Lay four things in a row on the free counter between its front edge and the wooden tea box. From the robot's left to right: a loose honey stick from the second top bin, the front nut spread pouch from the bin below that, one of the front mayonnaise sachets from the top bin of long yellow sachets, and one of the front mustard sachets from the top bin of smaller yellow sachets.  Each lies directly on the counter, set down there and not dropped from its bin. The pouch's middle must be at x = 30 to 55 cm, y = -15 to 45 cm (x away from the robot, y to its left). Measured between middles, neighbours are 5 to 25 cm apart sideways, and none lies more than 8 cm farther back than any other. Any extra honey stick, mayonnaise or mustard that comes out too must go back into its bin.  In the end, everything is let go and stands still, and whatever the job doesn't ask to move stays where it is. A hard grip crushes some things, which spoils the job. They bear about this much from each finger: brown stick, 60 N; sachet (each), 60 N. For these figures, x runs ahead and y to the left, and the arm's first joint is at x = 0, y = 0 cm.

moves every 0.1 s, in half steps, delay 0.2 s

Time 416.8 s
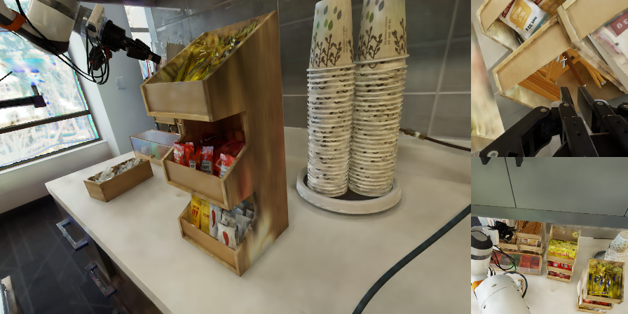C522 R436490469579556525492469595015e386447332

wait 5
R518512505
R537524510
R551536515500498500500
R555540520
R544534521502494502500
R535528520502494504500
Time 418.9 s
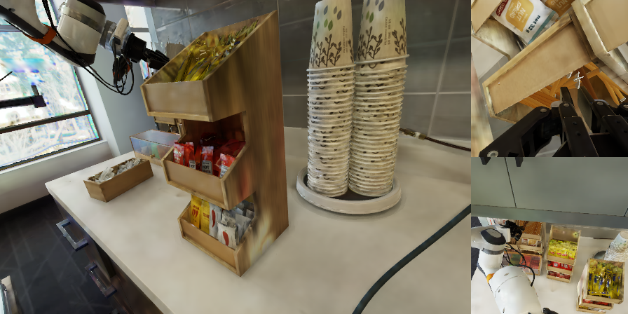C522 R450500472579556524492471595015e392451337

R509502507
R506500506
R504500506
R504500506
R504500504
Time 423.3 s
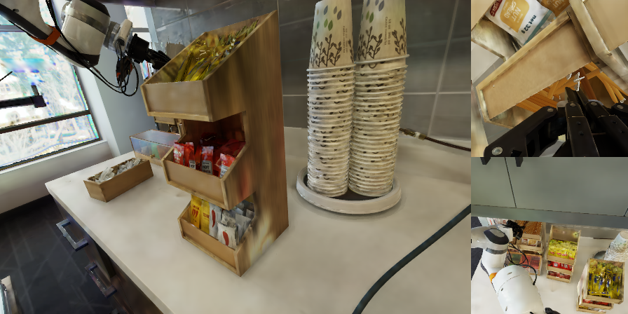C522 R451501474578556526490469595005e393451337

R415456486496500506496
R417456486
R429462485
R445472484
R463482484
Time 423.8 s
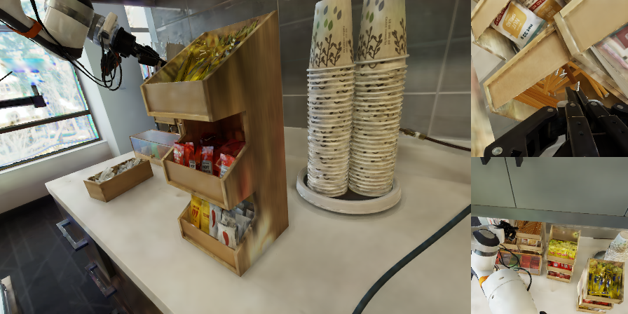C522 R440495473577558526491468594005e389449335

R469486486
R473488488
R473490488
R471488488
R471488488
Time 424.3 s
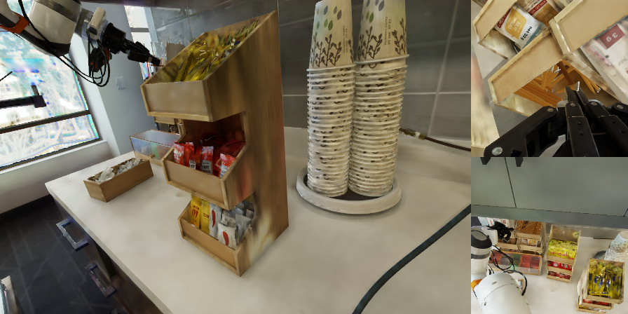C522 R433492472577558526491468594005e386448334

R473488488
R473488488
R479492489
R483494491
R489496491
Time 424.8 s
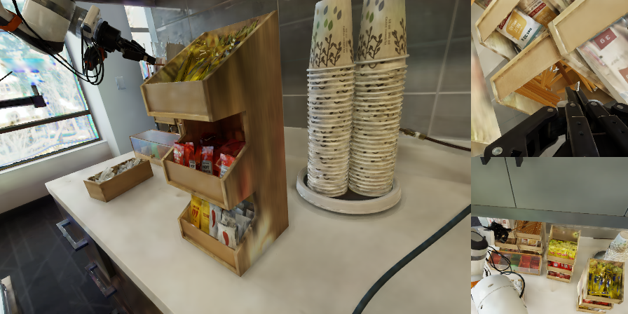C522 R430490471577558526491469595005e385448334

R491498491
R491498491
R491498491
R491496493
R496496494
R498496498
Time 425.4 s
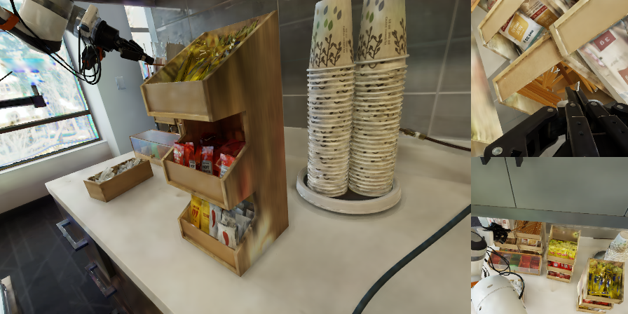C522 R429490471577559526492469595005e385447333

hold
hold
R504502502
R504502502
hold
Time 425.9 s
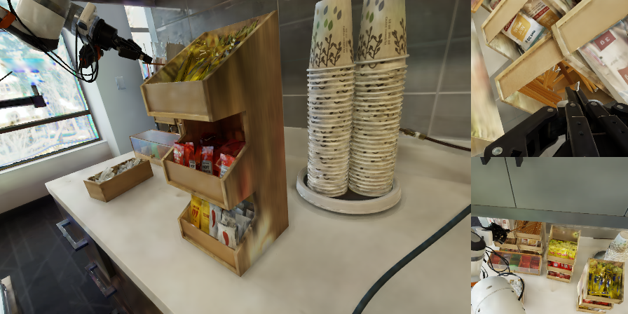C522 R428490470576560525492470595005e384447333

hold
R498502504
R498502504
R498502504
hold
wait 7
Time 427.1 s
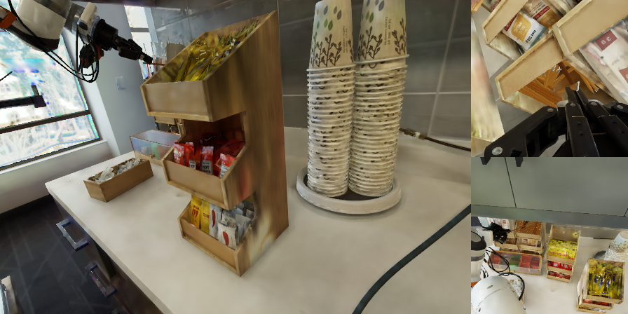C522 R428490470576560525492470595005e384447333

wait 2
R479500481
R457504461
R429522425500498494496
R410536392501500486496
R420574377500498470496
R437606370499498458496
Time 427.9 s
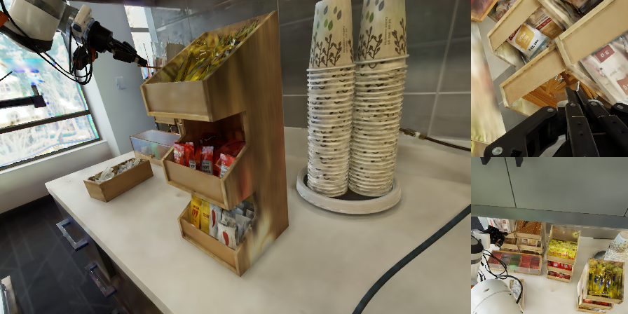C522 R421492467575561526491471595005e382446330

R442632386497490454496
R439644404495480456496
R421636427494470466496
R402624442492462474496
R387610454491458483496
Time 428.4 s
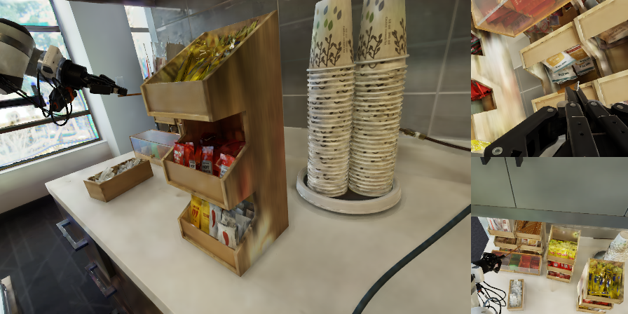C522 R405515450584547528480479596005e372442321

R375600460491456487496
R367596467489454491496
R364598473488452495496
R360602479486450499496
R360606481486450501496
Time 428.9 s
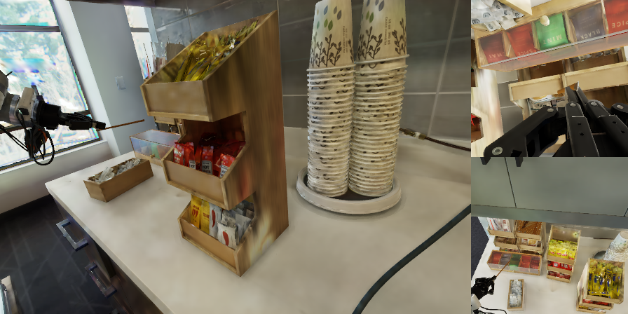C522 R382538443578543546454490588005e369442321

R365610485486454501496
R369612485486456503496
R395614491488464503496
R419612493492474503496
R456606499496484502496
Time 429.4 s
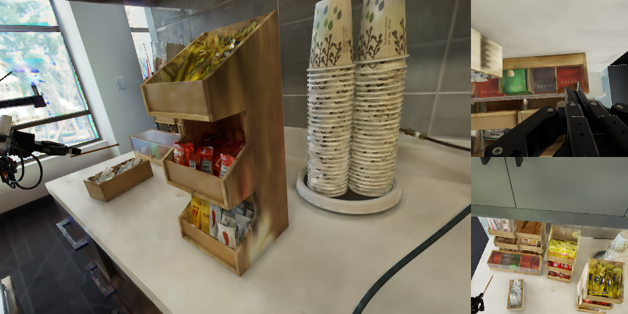C522 R355557439561549562430499571005e370445328

R480602501500492500496
R494582506
R497566508
R497538510
R495518510
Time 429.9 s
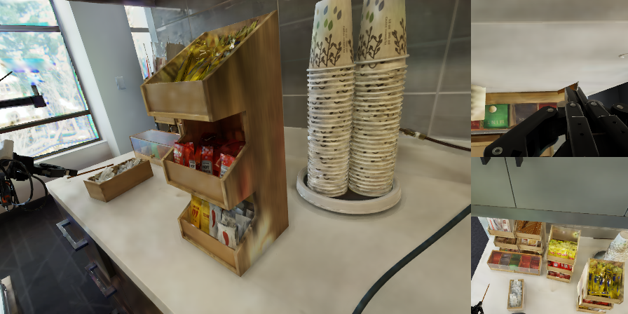C522 R348575437555553565423501564005e375451343

R497504510
R497500508
R498498506506498500518
R498498506506498498518
R500498504504500498516
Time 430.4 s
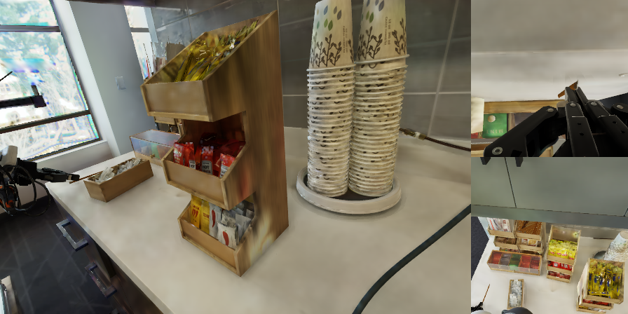C522 R348578438555553564424501565005e377454347

R500498502502500500506
hold
hold
hold
hold
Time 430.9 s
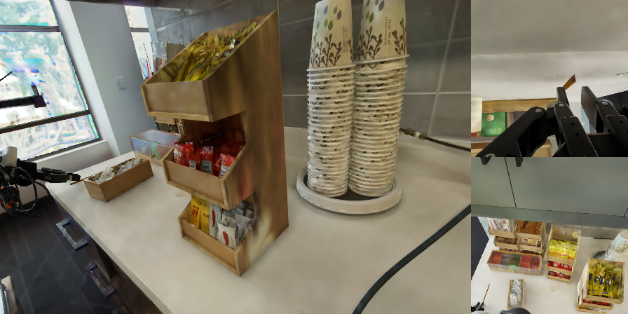C522 R348578438555552565423500564022e376454347

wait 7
R496474494
R493448488
R527436510495512518518
R564430532490524537518
R608442563487534551534
R634456583484540559525
R646464582486536555531
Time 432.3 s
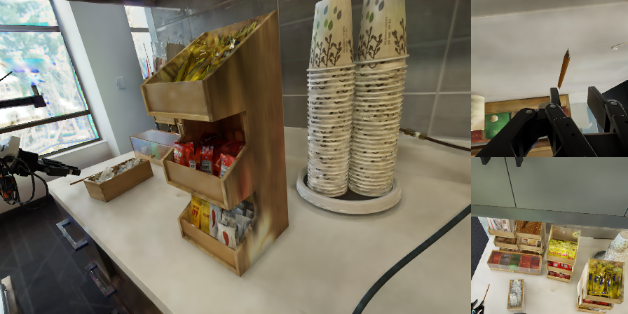C522 R351572441553559561429492570040e377450341

R647470576485530549521
R646464560488518533519
R643456546491510521509
R642446530494500506512
R644436518496494496500
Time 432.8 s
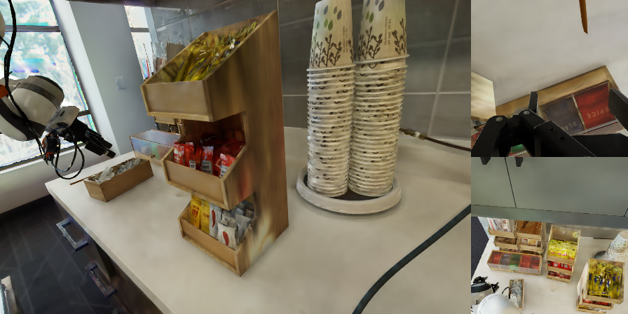C522 R380563456543578546449478583080e386448334

R647426506497490486505
R648420498499486480500
R650416490500482474500
R649414486500480470500
R651412484500478466500
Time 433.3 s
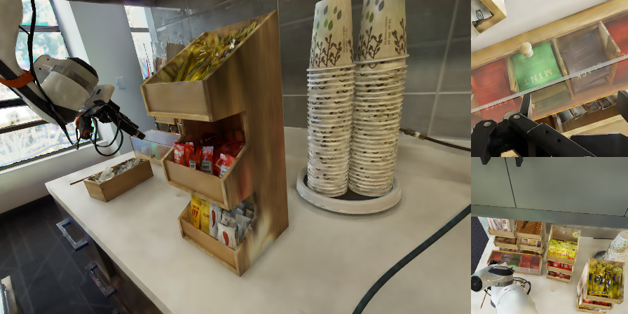C522 R409551462544576548445481581088e390447329

R651412486500478464500
R647416486502478464500
R644420488502478464500
R615436488500482472500
R590450490499486478500
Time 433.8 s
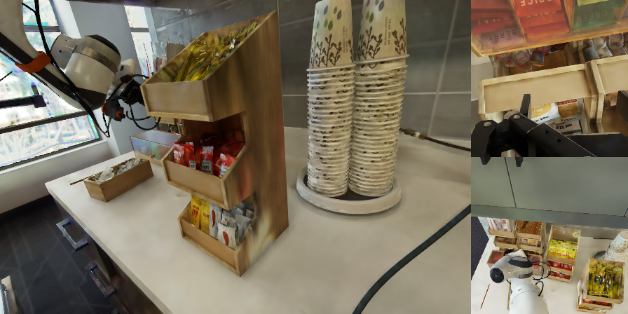C522 R438533460552564556432491573088e389444323

R550472495497490486500
R522488499497494490500
R506498500498496494500
hold
R502504498
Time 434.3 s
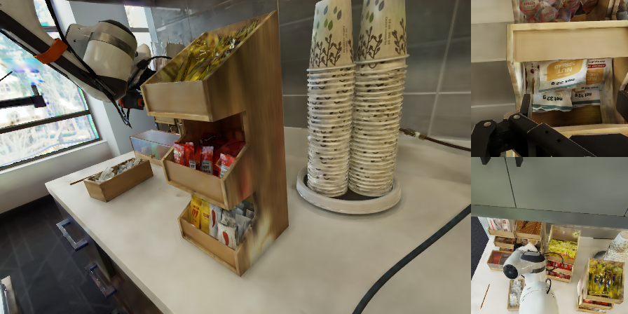C522 R451525459555558560427499568088e391444321

R502504498
R502504498
R502504498
R502504498
R502504498
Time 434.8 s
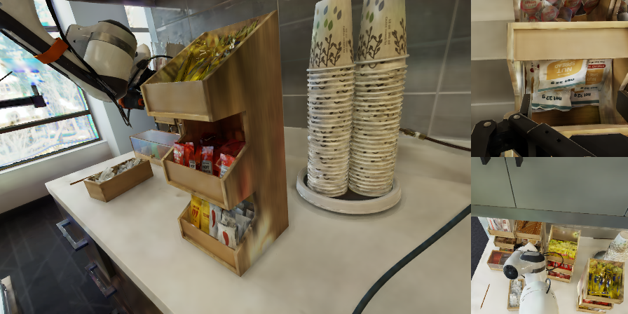C522 R451525459555558561426500567088e391444321

R502504498
hold
hold
hold
hold
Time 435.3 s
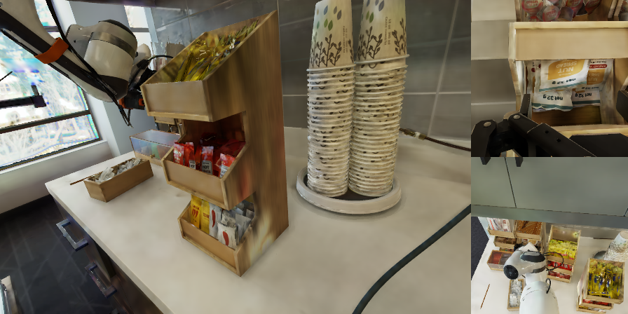C522 R452525459555558560426500567088e391444321

R507518512
R517530521
R528544532
R535550546
R529538542
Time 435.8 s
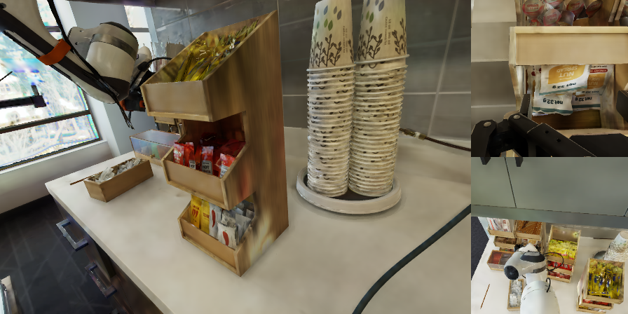C522 R452528459555558560425501567088e392445322

R525534546
R521530547
R517522541
R515522539
R514520535
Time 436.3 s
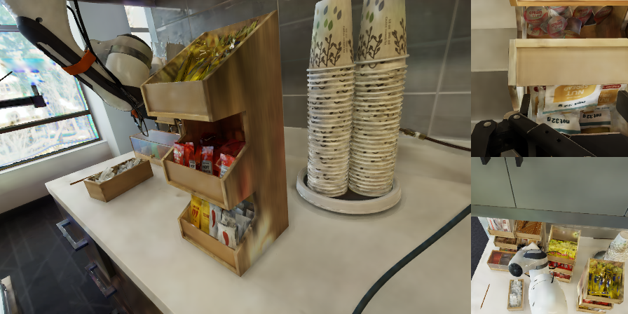C522 R457535463554559560425501567088e401449326

R514516531
R512516529
R512514529
R510512525
R510514525
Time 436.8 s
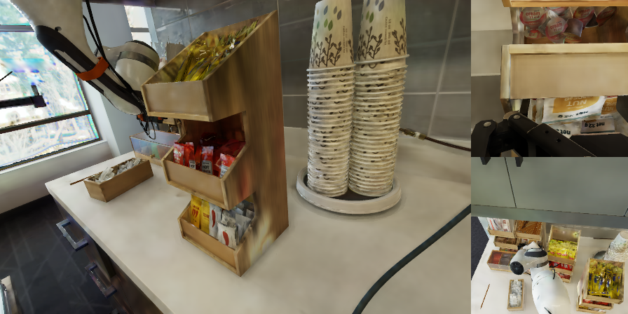C522 R459539466554559560425500566088e405452329

R512514525
R509512521
R507510520
R505506516
R503504514
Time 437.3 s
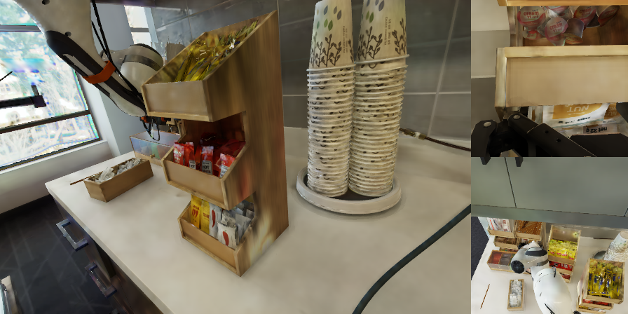C522 R461540468554559561425500566088e407454331

R503504514
R503504512
R503504512
R503502508
R504500504
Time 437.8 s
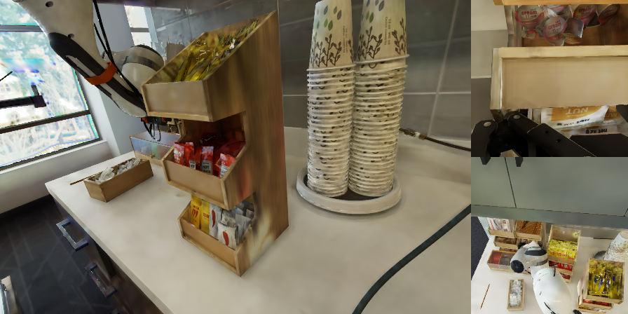C522 R461541469554558560426500567088e408454331

hold
hold
hold
hold
hold
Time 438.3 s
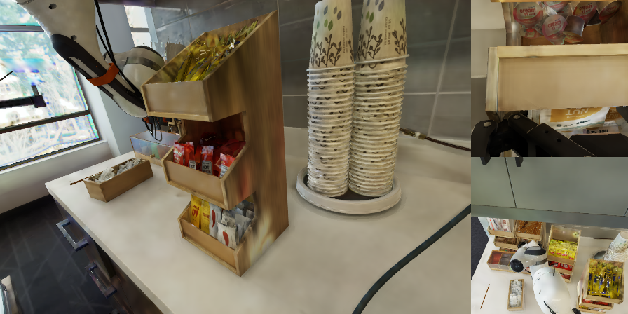C522 R462541470555558560426500567088e408455332

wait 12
R496500498
R496500496
R496500496500500500460
R496500496500500500460
R496500496500500500460
R496500496500500500460
R498500496500500500460
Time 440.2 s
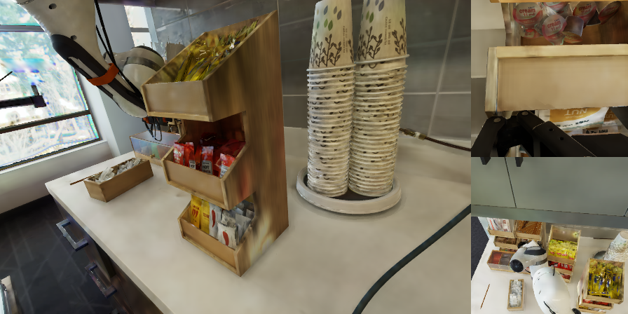C522 R461541470555558560426500567077e408455332

R498500496500500500460
R498500496
R498500496
R498500496
hold
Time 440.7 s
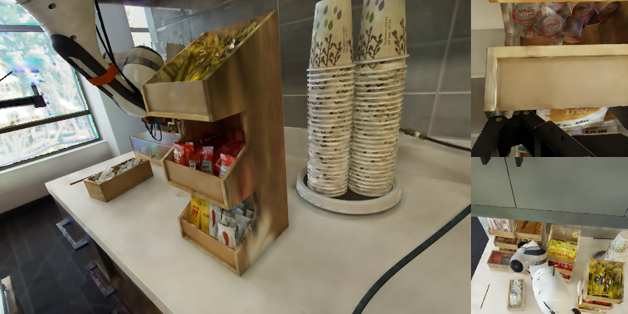C522 R461541470555558560426500567076e408455332

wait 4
R500488498
R502476498502500500490
R502462500506500496490
R504452502510500493490
R504446502511500491490
R504444500513500489490
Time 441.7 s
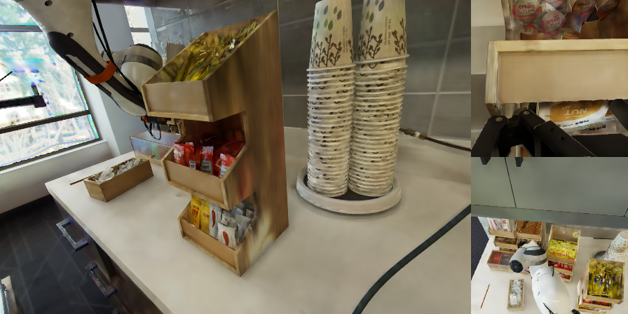C522 R461539470556556561426500567076e407454332

R504450500509500491490
R506456500508502493490
R506468502
R504480504
R506486504
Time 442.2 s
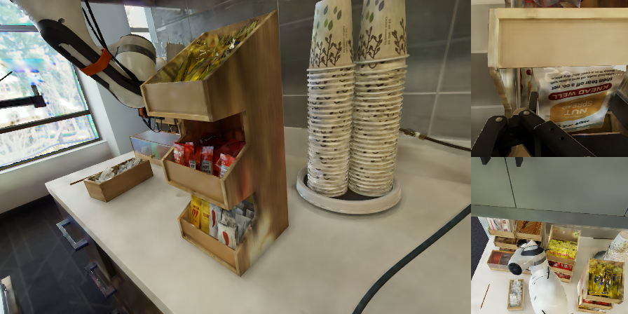C522 R461531470558550564426500567076e403451330

R506490504
R506492506
R506492506
R506492506
R506492504
R506492504
R506494504
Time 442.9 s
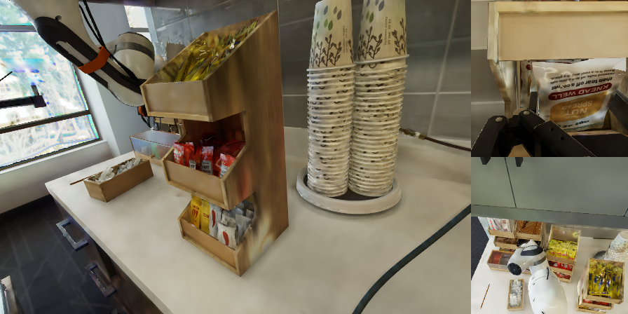C522 R460530469558550564426500567076e403451329

R504496506
R504498506
R504498506
R504498506
R502498506
R502498506
R502498506
R502498506
R500498506
R500498504
hold
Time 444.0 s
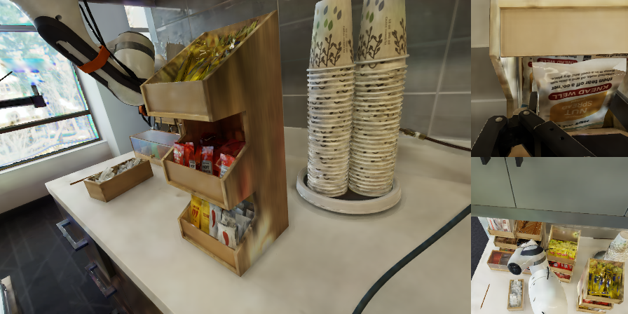C522 R461529470559549564426500568076e403451329

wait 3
R494500496496498504490
R489500493492498507490
R485500487489498511490
R481500481487498513490
R470504468485498517490
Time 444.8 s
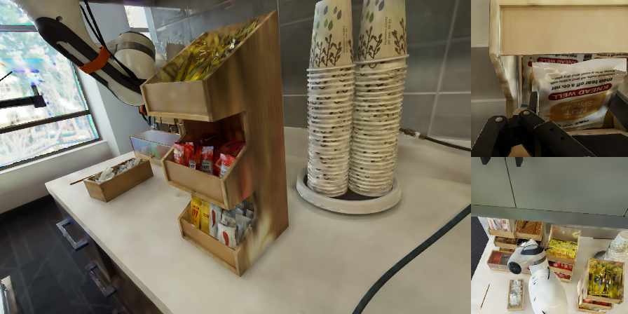C522 R461529470559550564426501568076e403451329

R461506453483498517490
R443514428483500517490
R427526405481500517490
R408540378483502515490
R396546361487502511490
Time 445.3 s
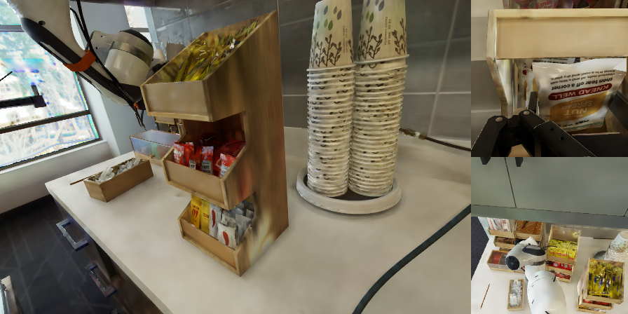C522 R456530468554560559426500567076e400449327

R379552368481520511490
R364554381477538514490
R347558404469552514490
R334562423463556515490
R335568433465540518490
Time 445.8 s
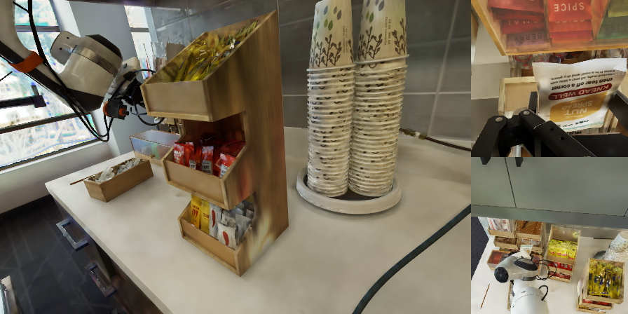C522 R436537453552570548432500573076e386443321

R342576441470524524490
R354582446474506528490
R360590445478492532490
R358596443478478534490
R354596442482468535490
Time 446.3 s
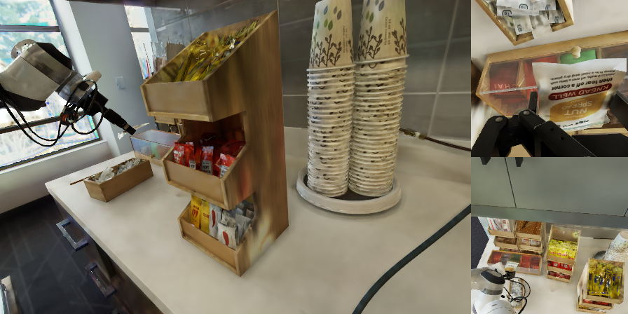C522 R403547445550582526444508583076e377442321

R358596445486464535490
R366594447488466533490
R401596455492474525490
R427598463493482520490
R460600475495488514490
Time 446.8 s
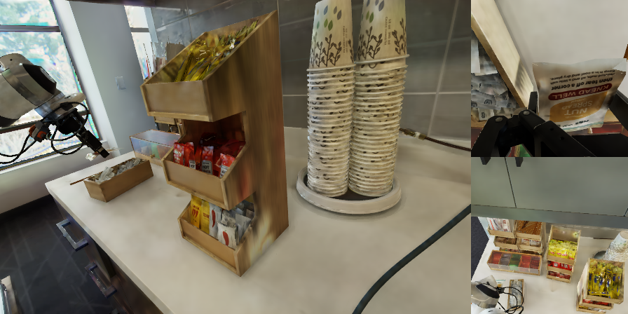C522 R376563438529592525428504569076e376442322

R481600483497496512490
R491588489497500510490
R493576490499502510490
R492550495499504508490
R492530497501504508490
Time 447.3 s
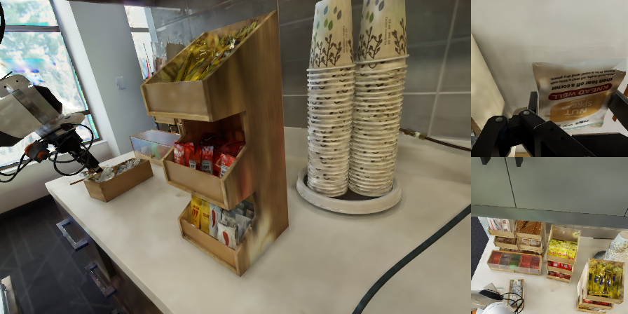C522 R370577435523594525422502563076e382445329

R492516499500504506490
R496510496
R498508494500504504514
R497510492500504504513
R497508492500504504513
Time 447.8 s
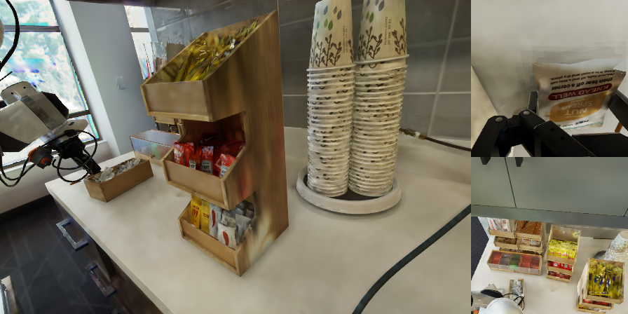C522 R369581435521595524422501563076e386447333

R497508492500502502506
R499506492
R499504492
R500502496
hold
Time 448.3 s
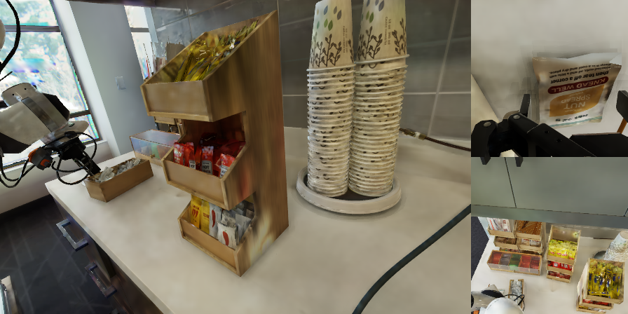C522 R369582435520595524423500564088e386447333

hold
hold
R500470498
R498444494
R517406479496504494493
R539378461493506488493
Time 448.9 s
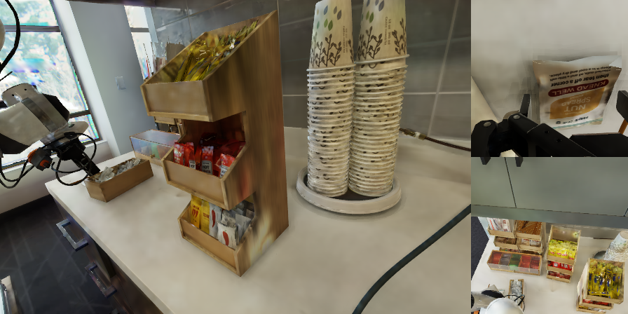C522 R369582434520595524424499565088e384447332

R582362434488514477482
R610358410484518467487
R625358395481522463477
R627360389480522465486
R625364389480522469475
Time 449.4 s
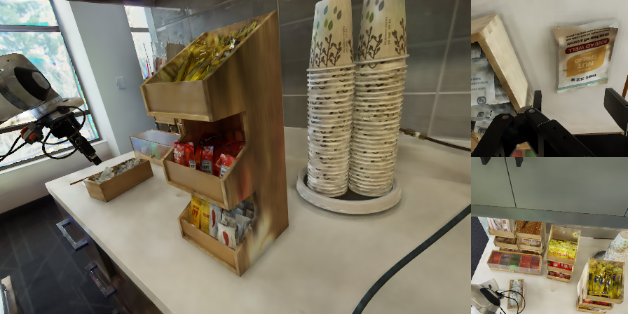C522 R377562430526595518429506571068e369441316

R617368390480522473486
R613374392487516479478
R607378393491512483486
R607384393499504488482
R607390389506498494489
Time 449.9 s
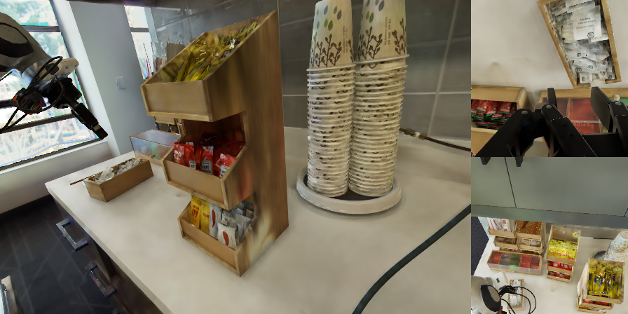C522 R401537413545589505444524579039e352442297

R606396385514490499487
R606400385522484503494
R607408391532476506492
R605414393541470507500
R605420395551462513500
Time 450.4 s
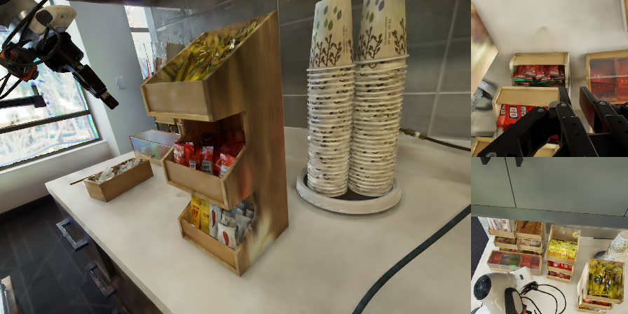C522 R425514396548587514444518581019e345448278

R603424399557456514500
R602426403563448518500
R600426407567444517500
R598422413569442517500
R601414419571442517500
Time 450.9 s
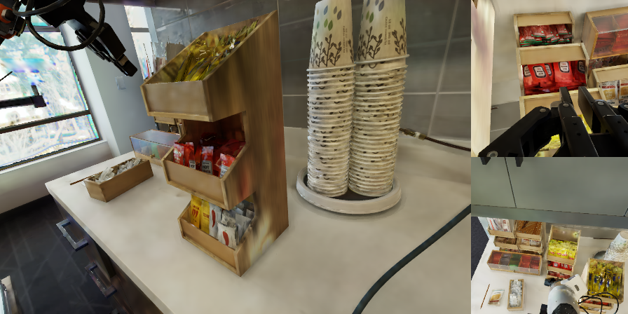C522 R450497376534578552428486568016e349458254

R601410423567444515500
R601410423563446516500
R586434438545458509500
R571458451530470504500
R538470471516480499500
